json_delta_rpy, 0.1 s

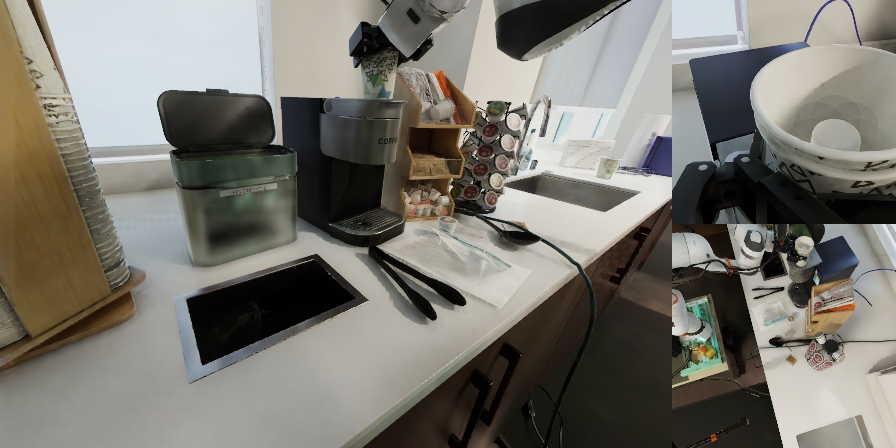R 730 53 392, 89 -28 -36, -29 -96 1, 82. Camera 246 488 321, 73 -54 -42, -58 -82 4

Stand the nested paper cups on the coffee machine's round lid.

{"arm": {"position": {"x": -0.4, "y": 0.1, "z": -1.1}, "rotation": {"roll": -0.3, "pitch": 0.2, "yaw": 0.0}, "grip": 0.92}}
